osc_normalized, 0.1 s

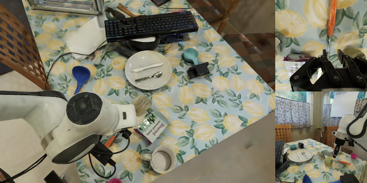R 552 -4 53, 18 2 -98, -7 100 0, 30. Camera 462 -176 717, 34 29 -89, 66 -75 0

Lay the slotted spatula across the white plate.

[-0.003, -0.002, -0.019, -0.001, 0.004, -0.003, 0.29]
